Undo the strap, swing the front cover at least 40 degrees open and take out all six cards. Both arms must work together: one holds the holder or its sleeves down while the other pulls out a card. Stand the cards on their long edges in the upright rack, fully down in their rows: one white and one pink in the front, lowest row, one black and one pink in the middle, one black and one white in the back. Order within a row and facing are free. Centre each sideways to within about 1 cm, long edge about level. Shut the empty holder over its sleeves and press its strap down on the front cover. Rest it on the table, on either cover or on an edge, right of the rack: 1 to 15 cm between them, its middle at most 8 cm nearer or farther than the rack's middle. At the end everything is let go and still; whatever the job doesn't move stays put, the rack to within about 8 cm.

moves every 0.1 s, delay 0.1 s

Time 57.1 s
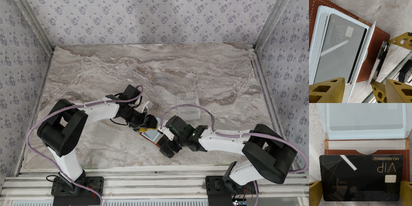C560 R513737338464589527560500580084 L496729348567572483571431487042

R511504496495499494500
R509504497496499495500
R509504497497499496500
R507503498497498496500
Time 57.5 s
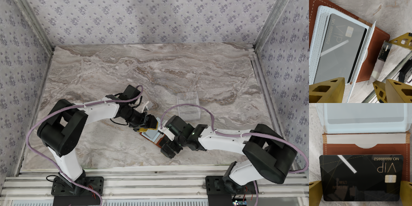C560 R514738338467591525560500580084 L496729348567572483571431487042

R506503499498498497500
R505502499498498497500
R505502499498499497500
R504502499498499498500
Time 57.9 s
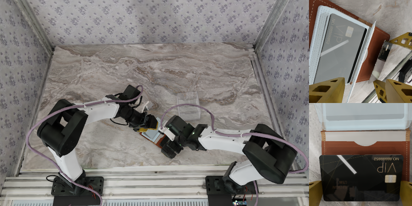C560 R515738338468591525560499580084 L496729348567572483571431487042

R503502498
R502503498
R501502498
hold
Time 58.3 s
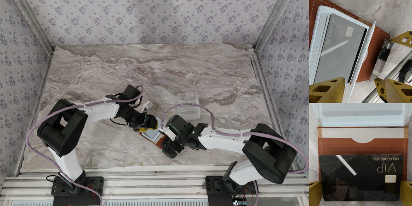C560 R516738338470592524559499581084 L496729348567572483571431487042

hold
hold
R499500499499500500514
R499500499499500500509
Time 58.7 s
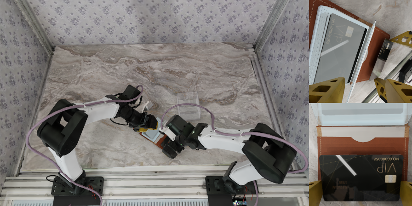C560 R516738338470592524559499581084 L496729348567572483571431487042

R499500499499500500506
hold
hold
hold
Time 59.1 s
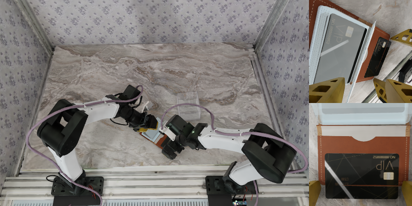C560 R516738337470593523559499581092 L496729348567572483571431487042

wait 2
R502499498
R505499497
R504499497
R504498498
R503498498
R503498498
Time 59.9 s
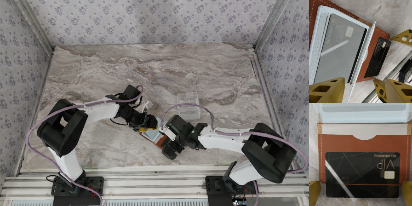C560 R517739337471593522559499581092 L496729348567572483571431487042

R503498498
R503498499
R503499498
R503501498
R503503498
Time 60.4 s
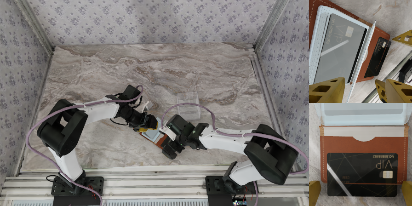C560 R516737337470592523559499581092 L496729348567572483571431487042

R502502498
R501501499
hold
hold
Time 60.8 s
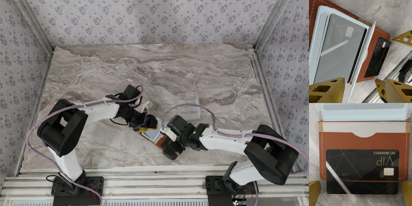C560 R517738337470593523559499581092 L496729348567572483571431487042

hold
R502501500497500496500
R504502499494500491500
R505502499490501486500
R504502501489501484500
R505504500492501487500
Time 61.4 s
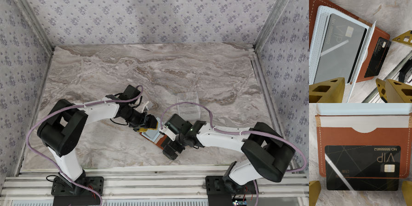C560 R518738336477596517559500581092 L496729348567572483571431487042

R507506498494501491500
R507506498497501494500
R504506501498501496500
R502505502499501497500
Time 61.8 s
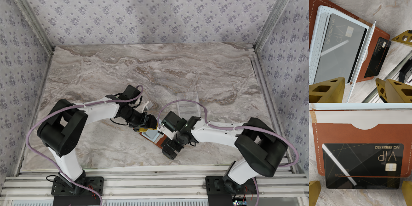C560 R518739336483598513559500581092 L496729348567572483571431487042

R502505502499501497500
R501504502499501497500
R501504502499501497500
R501504502499501497500
R500502503
R499499503
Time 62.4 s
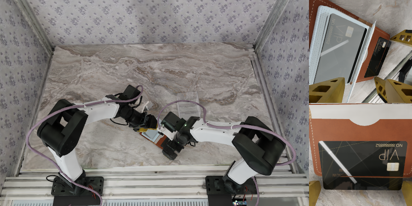C560 R519740335485598511559500581092 L496729348567572483571431487042

R498498503
R500499502
hold
hold
